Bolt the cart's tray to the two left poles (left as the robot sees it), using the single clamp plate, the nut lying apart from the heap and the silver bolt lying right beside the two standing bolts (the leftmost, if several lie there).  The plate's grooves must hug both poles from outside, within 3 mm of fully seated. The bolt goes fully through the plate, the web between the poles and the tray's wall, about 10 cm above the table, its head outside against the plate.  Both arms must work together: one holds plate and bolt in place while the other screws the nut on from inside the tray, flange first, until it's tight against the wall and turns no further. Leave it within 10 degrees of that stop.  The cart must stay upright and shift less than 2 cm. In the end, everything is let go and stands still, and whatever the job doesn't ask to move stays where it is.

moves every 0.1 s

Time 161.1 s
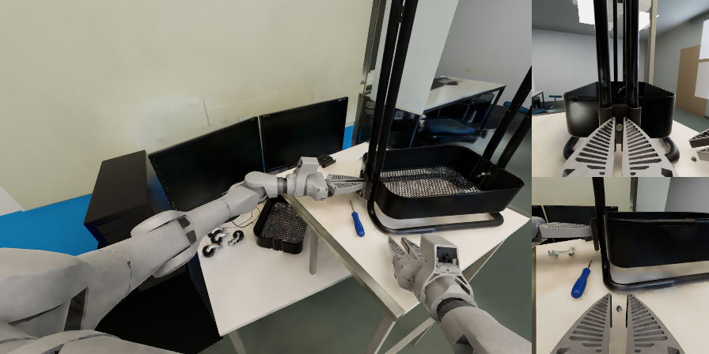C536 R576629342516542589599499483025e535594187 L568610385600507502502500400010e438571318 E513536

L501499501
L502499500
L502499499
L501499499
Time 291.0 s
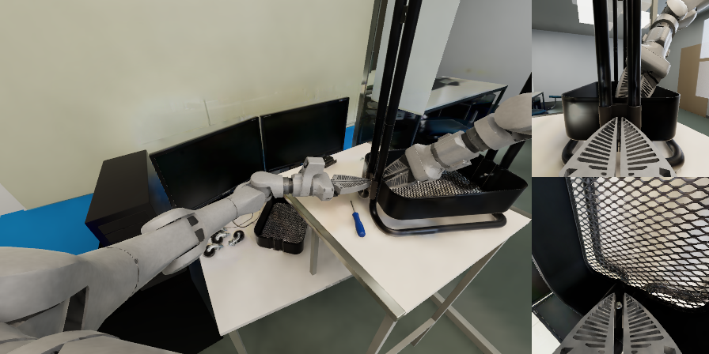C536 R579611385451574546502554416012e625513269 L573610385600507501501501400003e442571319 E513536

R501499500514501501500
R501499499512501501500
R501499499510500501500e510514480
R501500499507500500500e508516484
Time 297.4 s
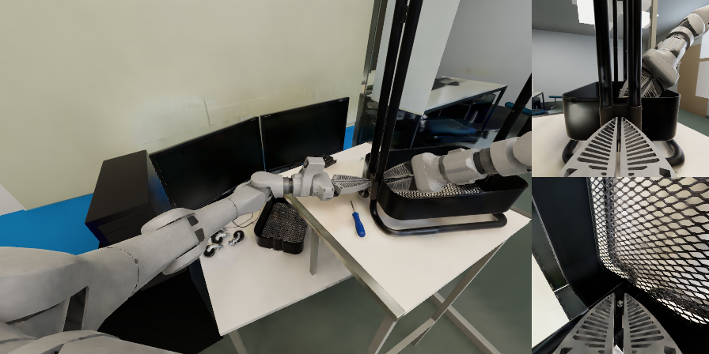C536 R579610384451563560502570429012e630519257 L573610385600507501501501400003e442571319 E513536

R500502500
hold
hold
hold
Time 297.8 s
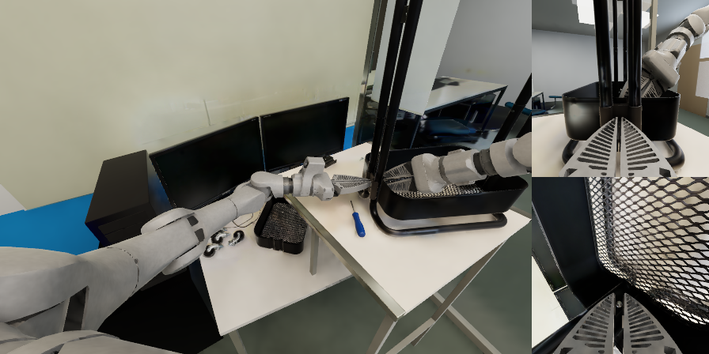C536 R579610384451563560501570428012e630520257 L573610385600507501501501400003e442571319 E513536

hold
hold
hold
R500501500500500500494
R500501500500500500494
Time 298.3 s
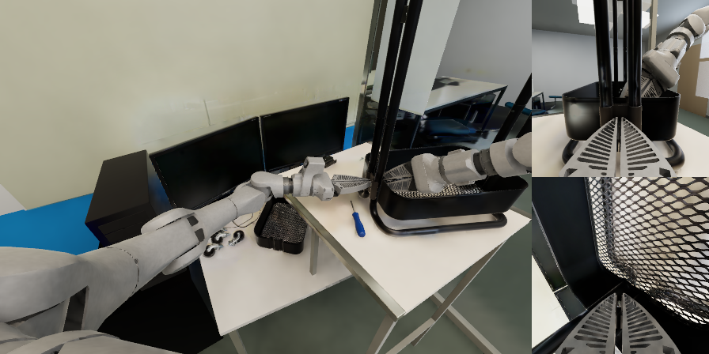C536 R579610384451563560501570428007e631520257 L573610385600507501501501400003e442571319 E513536

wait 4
R500500501500500500506
hold
hold
R499500501499500500500
R499500500496500500500
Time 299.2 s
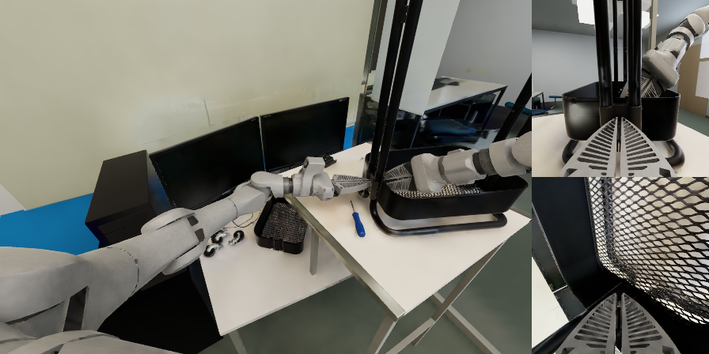C536 R579611384451564560501569427006e630519258 L573610385600507501501501400003e442571319 E513536

R498500500493500500500
R498500500491500500500
R498500500490500500500e495500514
R498501501489500500500e494501516
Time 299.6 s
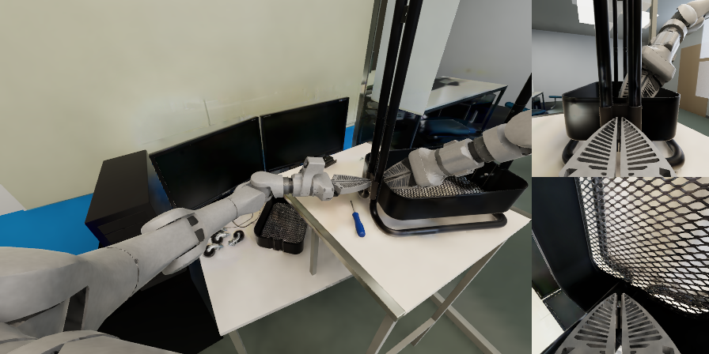C536 R579611384451571551501559419006e628518263 L573610385600507501501501400003e442571319 E513536

R498501500488500500500
R498501500488499500500
R498501501488499500500
R498501501488500500500
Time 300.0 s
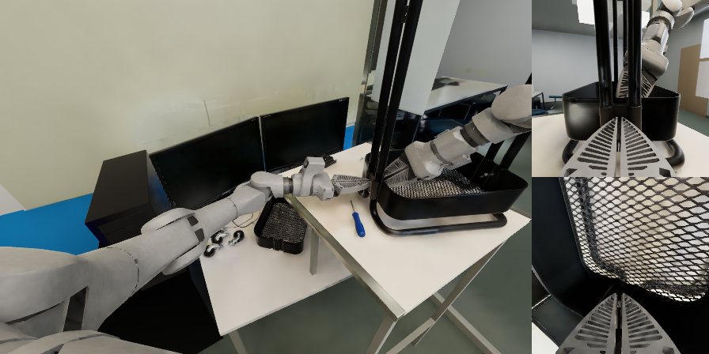C536 R579611384451579537501543410006e624518271 L573610385600507501501501400003e442571319 E513536

R498501500488500499500
R498501501489500499500
R498501501489499500500
R498501501490499500500
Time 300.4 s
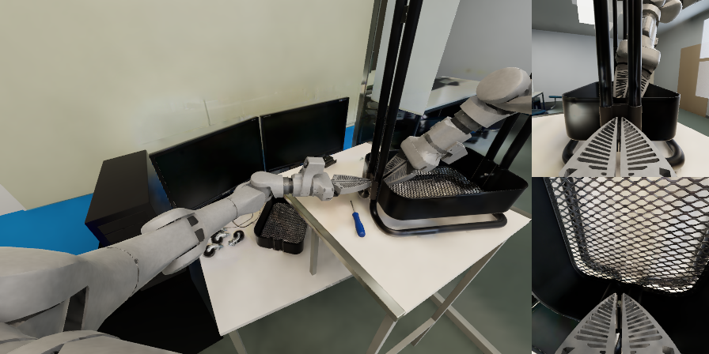C536 R579611384452584524501528404006e619520280 L573610385600507501501501400003e442571319 E513536

R498502501492500500500
R498502501494500500500
R498501501495500500500
R498501501
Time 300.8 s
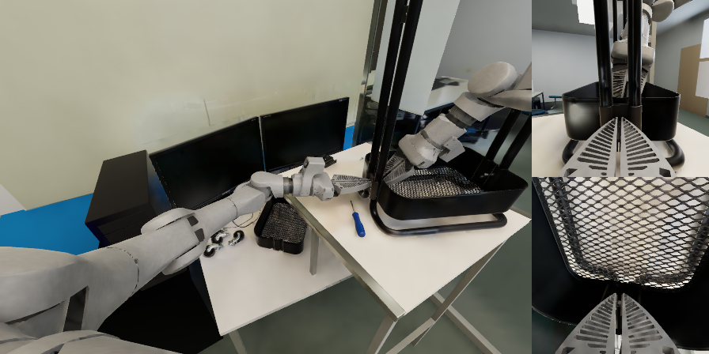C536 R579611384451586517500520402006e614523285 L573610385600507501501501400003e442571319 E513536

R498500501
hold
hold
hold
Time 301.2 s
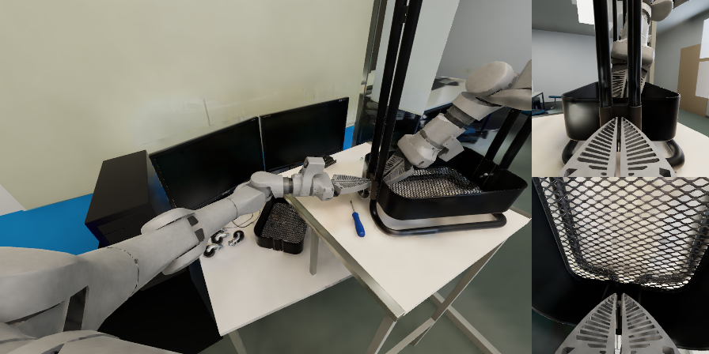C536 R579611385452586517501520402006e613522286 L573610385600507501501501400003e442571319 E513536

hold
R500499500500499501514
R500498500500499501507
R499497501501499500500
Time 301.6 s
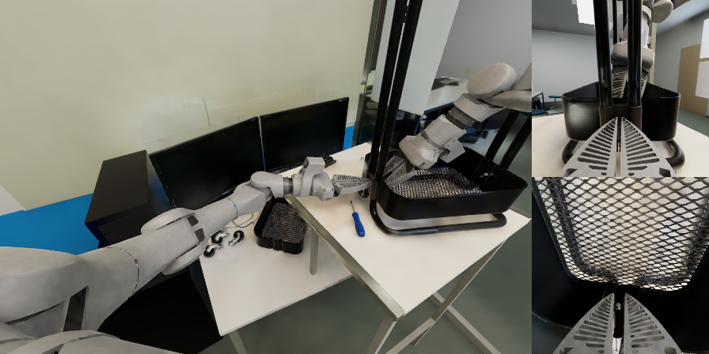C536 R579612384452586517501519402014e613521286 L573610385600507501501501400003e442571319 E513536

R498496502502499500500e504497497
R499497502505499500500
R499498502507500501500
R500497501509500501500
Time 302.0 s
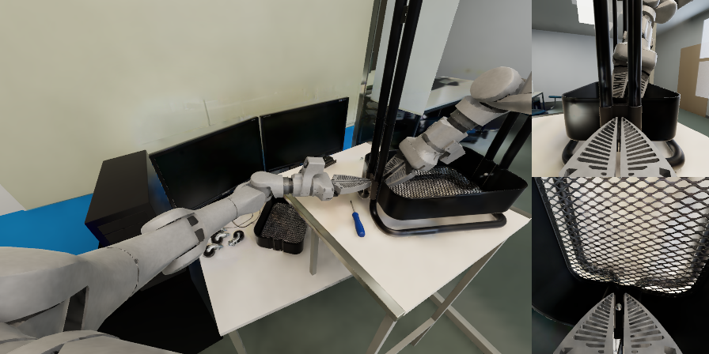C536 R579612384452585523501526404013e616518283 L573610385600507501501501400003e442571319 E513536

R500495501511500501500
R499494501513500501500
R498494501515499501500
R498494500515499501500
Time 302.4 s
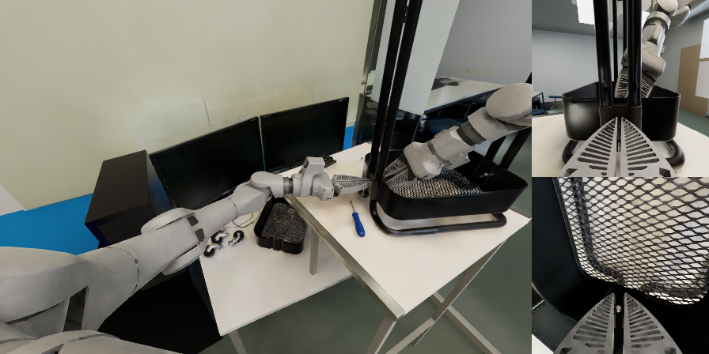C536 R580613385452579538501544410013e622514273 L573610385600507501501501400003e442571319 E513536

R498493500515500502500
R497493501515500502500e517509472
R497494500515500502500e517516471
R500497500512501502500
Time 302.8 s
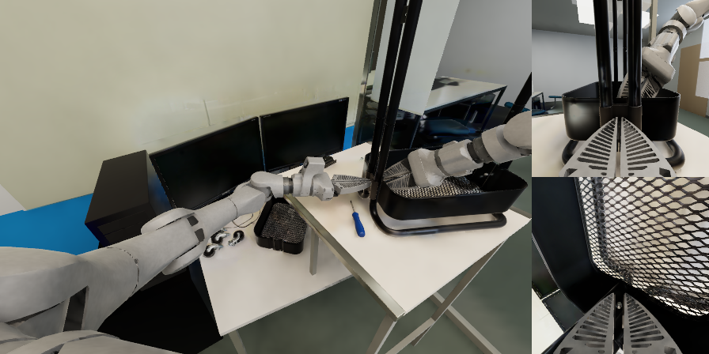C536 R579611385451569553502562421013e628516263 L573610385600507501501501400003e442571319 E513536

R501498500510500501500
R500498500507500501500
R500499500505501501500e506513488
Re504511491
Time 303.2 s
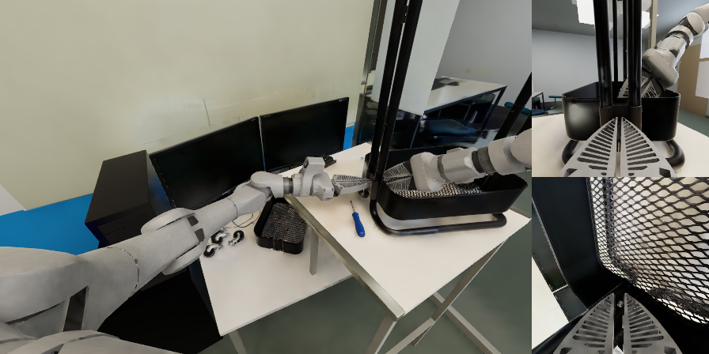C536 R579610385451563560501569428013e630519258 L573610385600507501501501400003e442571319 E513536

R501502499
hold
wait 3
R501500500500500500494
R500500500500500500494
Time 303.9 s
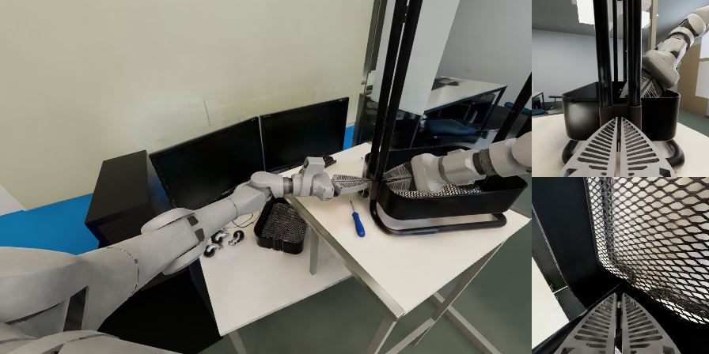C536 R579611384451563560501569428006e631520257 L573610385600507501501501400003e442571319 E513536

hold
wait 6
R499500500
R498500500496500500500
R498500500493500500500
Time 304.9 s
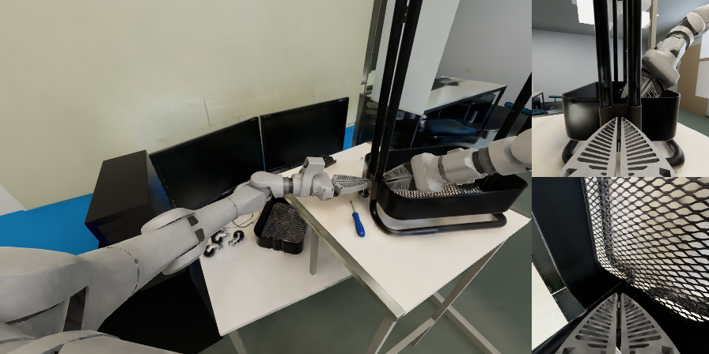C536 R579611384451565558500567426004e630519258 L573610385600507501501501400003e442571319 E513536

R498500500491499500500e496500512
R498500500490499500500e495500514
R498501500489500500500
R498501500488500500500
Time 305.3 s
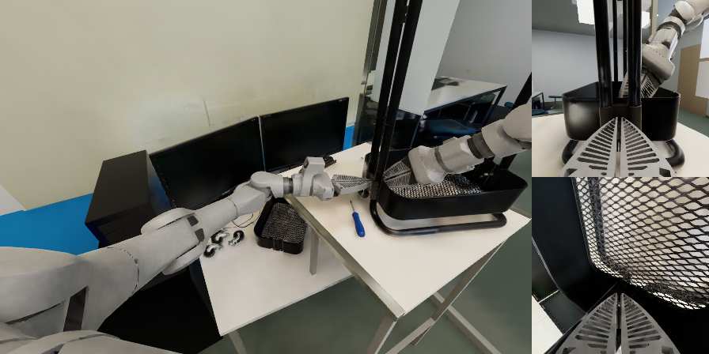C536 R579610384451573548501555417004e628518264 L573610385600507501501501400003e442571319 E513536

R498502501488500500500
R498502501488500500500
R498502501488500500500
R498502501488500500500
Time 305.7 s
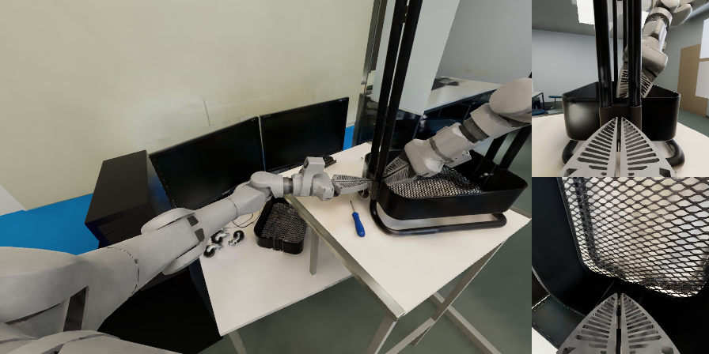C536 R579610384451580534501540408004e623518273 L573610385600507501501501400003e442571319 E513536

R499504501488500499500
R499504501488500499500
R499504501490500500500
R499505501491500500500
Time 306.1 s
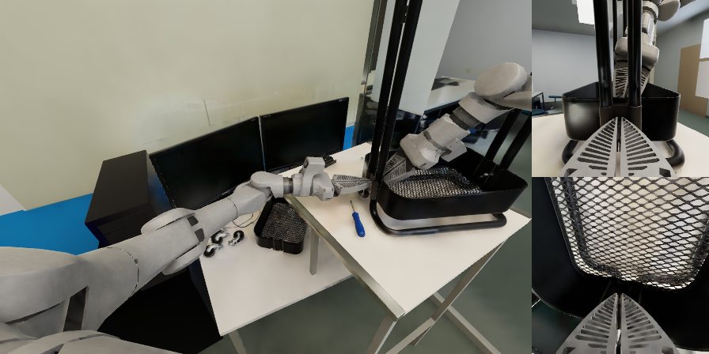C536 R578609384451585522502526403004e617520282 L573610385600507501501501400003e442571319 E513536

R500505500493500500500
R499505500495500500500
R500504500
R499502501
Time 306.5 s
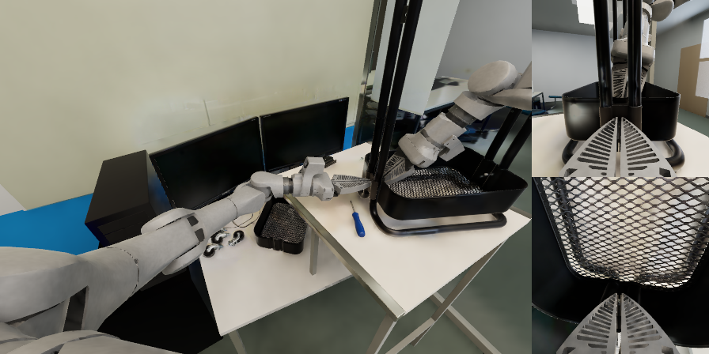C536 R579610384451586517501520402003e614522286 L573610385600507501501501400003e442571319 E513536

hold
hold
hold
hold
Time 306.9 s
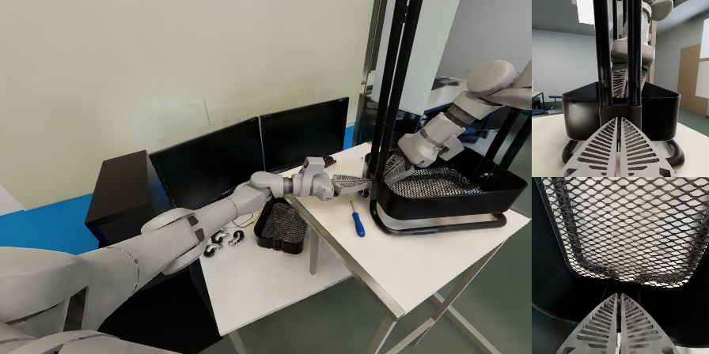C536 R578610384451586517502520402003e613521286 L573610385600507501501501400003e442571319 E513536

R500501500
R501500500
R501500500500500500510
R501501500501500500510
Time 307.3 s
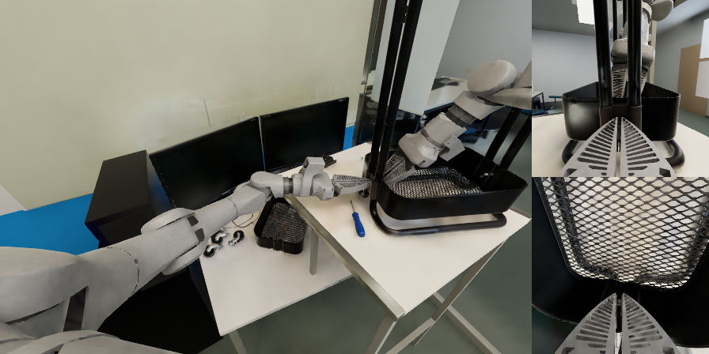C536 R579610384451586517501520402009e613521286 L573610385600507501501501400003e442571319 E513536

R501501501502500500506
R501502500502500500500
R501502500504500500500
R501501500506500500500
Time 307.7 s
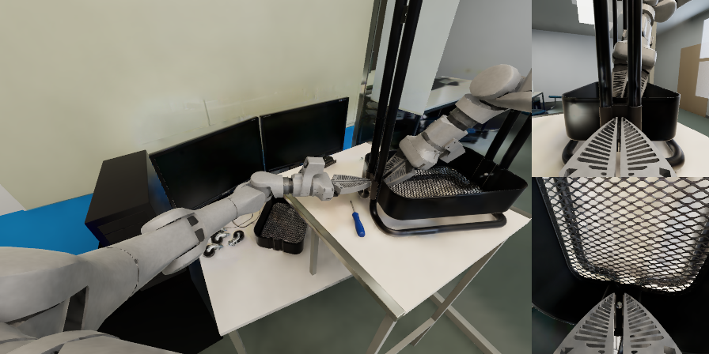C536 R579612384452585521501525403011e616518283 L573610385600507501501501400003e442571319 E513536

R500499501509500501500
R500498501512500501500
R500498500513500501500e515486477
R499496501514500501500
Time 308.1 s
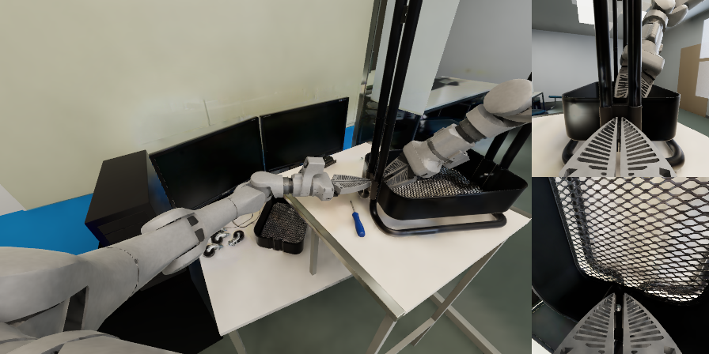C536 R580612385452580535501541409011e621514275 L573610385600507501501501400003e442571319 E513536

R498496501515499501500
R498496501514500501500
R499497501513500502500e516512474
R500498501513500501500e517518473
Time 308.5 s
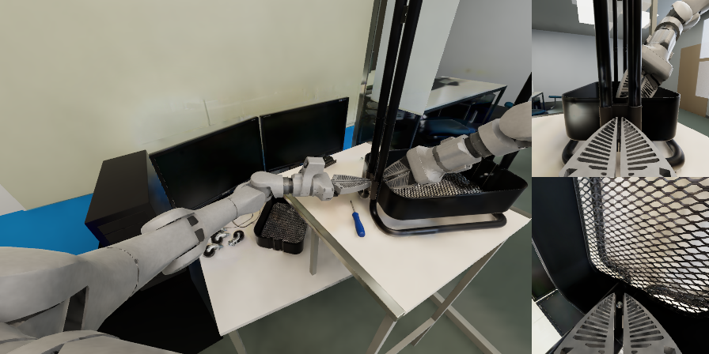C536 R579611385451571550503559419011e626514266 L573610385600507501501501400003e442571319 E513536

R502501500512502502500
R501501500510501502500
R501500500506501501500
R500501500504501500500
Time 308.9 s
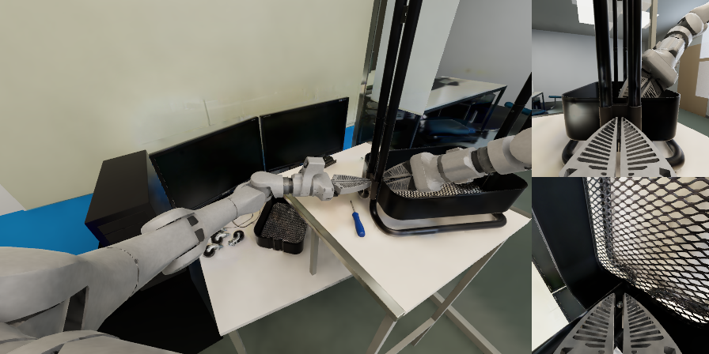C536 R579611385451564559501569427012e630518259 L573610385600507501501501400003e442571319 E513536

Re504510493
Re503510495
R502502500
R501502500
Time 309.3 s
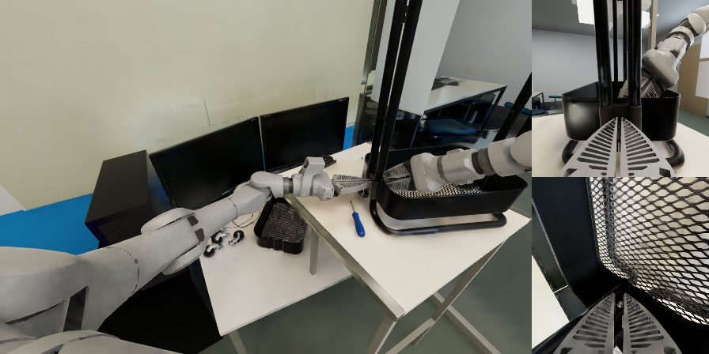C536 R579610385451563560501570428012e630520258 L573610385600507501501501400003e442571319 E513536

R501502500
R501502500
R501502500
R501502500
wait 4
R500501500500500500494
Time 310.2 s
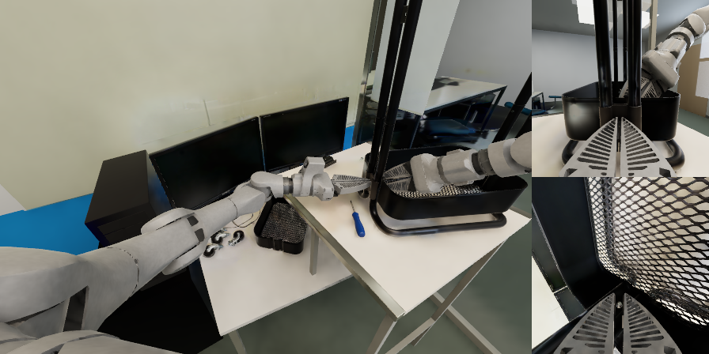C536 R579611385451563560501570428010e630520257 L573610385600507501501501400003e442571319 E513536

R500501500500500500494
hold
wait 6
R500500501499500500500
R499500501498500500500
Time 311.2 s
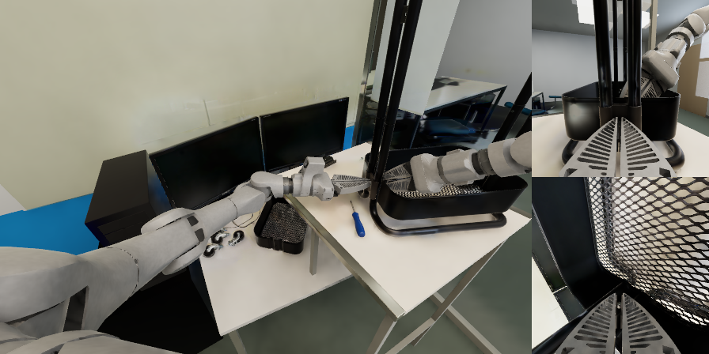C536 R579611385451563560501569428007e630520258 L573610385600507501501501400003e442571319 E513536

R499500500495500500500
R499500500493500500500
R499500500491500500500
R498500500491500500500
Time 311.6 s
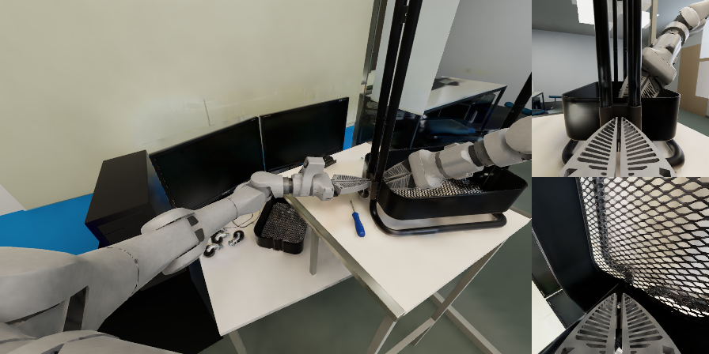C536 R579611385451569554501562421007e629518261 L573610385600507501501501400003e442571319 E513536

R498501500492499500500
R499501501492499500500e495502513
R499500500494499500500
R499501500495500500500
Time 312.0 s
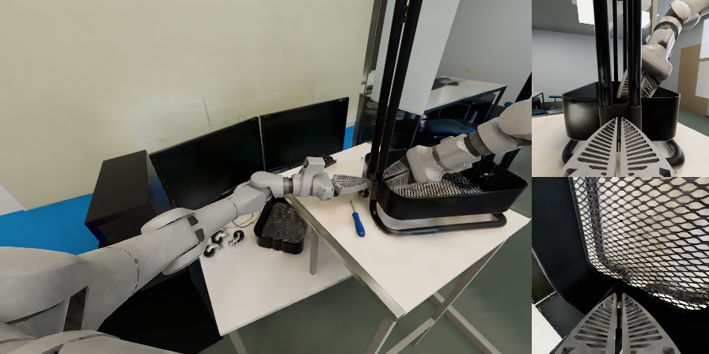C536 R579611385451574546501554416007e627518265 L573610385600507501501501400003e442571319 E513536

hold
hold
hold
hold
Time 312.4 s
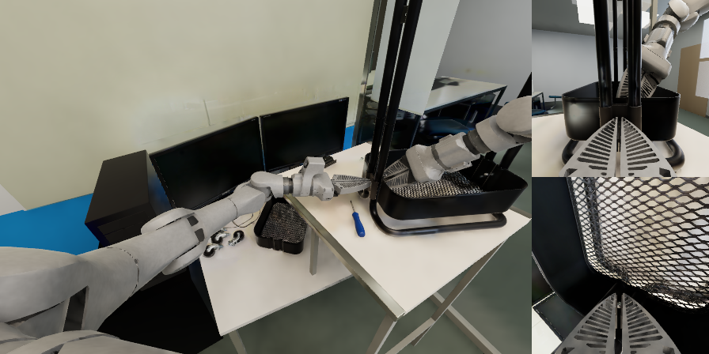C536 R579611385451575545502553415007e627518267 L573610385600507501501501400003e442571319 E513536

R499500500497500501500
R499500500495500500500
R499500500493500500500
R499500500490500500500
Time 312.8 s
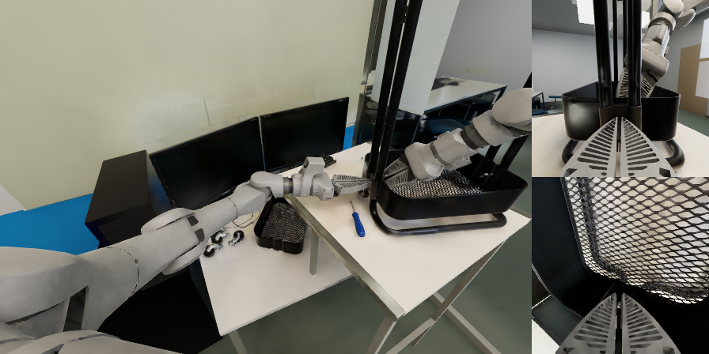C536 R579611385451578539501545411007e625518270 L573610385600507501501501400003e442571319 E513536

R499500500489500500500
R499501500489500500500
R499501500490499500500
R499501501490499499500
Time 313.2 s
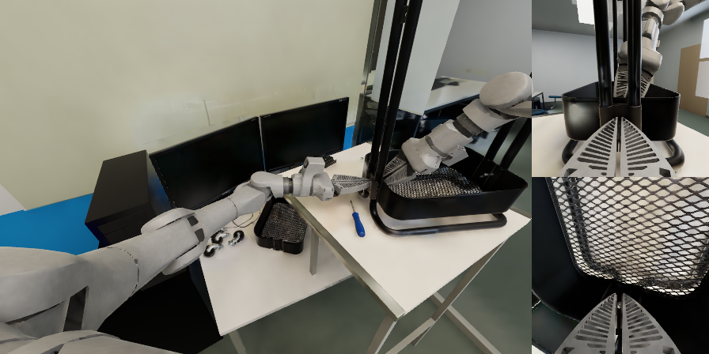C536 R579611384451583527501532405007e620520278 L573610385600507501501501400003e442571319 E513536

R499501501491500499500
R499501501491500500500
R499500501493500500500
R499501501496500500500
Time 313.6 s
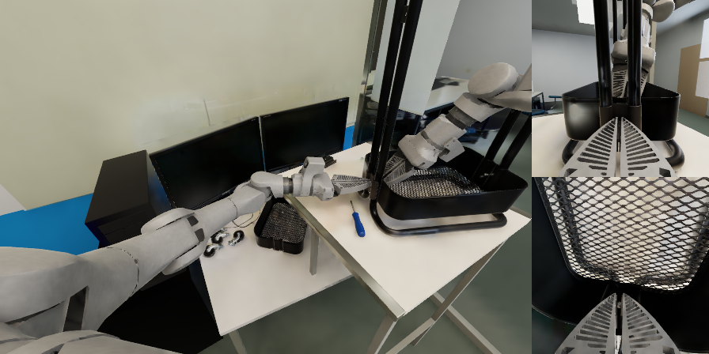C536 R579611384452586518501521402007e615523285 L573610385600507501501501400003e442571319 E513536

hold
hold
hold
hold
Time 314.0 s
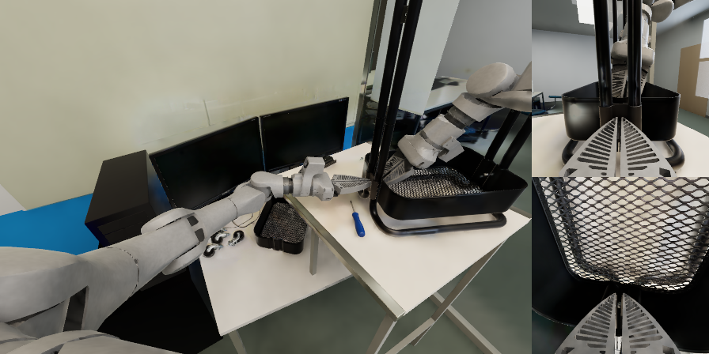C536 R579612385452586517501520402007e614523286 L573610385600507501501501400003e442571319 E513536

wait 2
R500498500
R501498500
R502498500
R502498500
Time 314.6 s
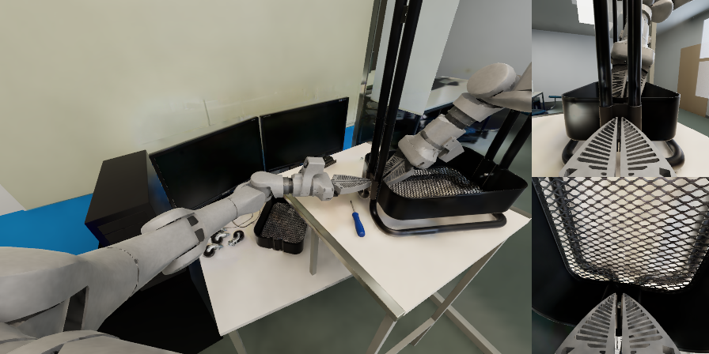C536 R579612385451585517501520402007e614522286 L573610385600507501501501400003e442571319 E513536

R502498500
R502498500
R502498500
R502498500
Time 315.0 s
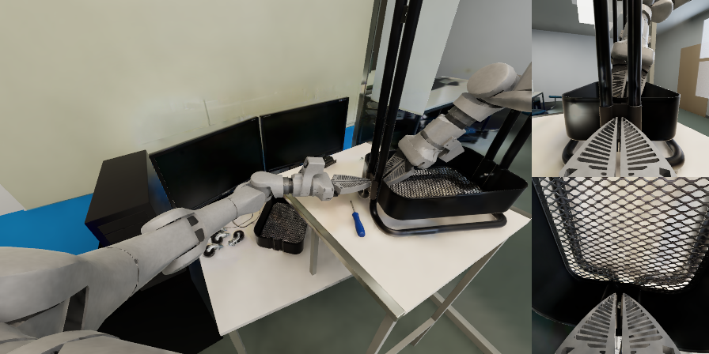C536 R579611384451586517501520402007e614522286 L573610385600507501501501400003e442571319 E513536

R501498500
hold
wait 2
R500500501502500500507
R500500501503500500507
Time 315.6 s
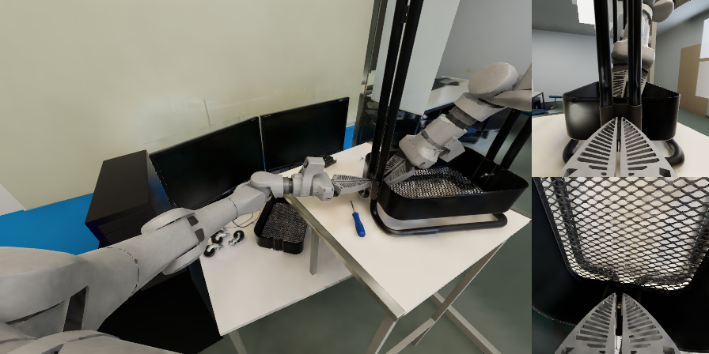C536 R579611384451586518501522402010e614521285 L573610385600507501501501400003e442571319 E513536

R500500501505500500505
R500501501507500501500
R499499500510500501500
R499499500513500501500
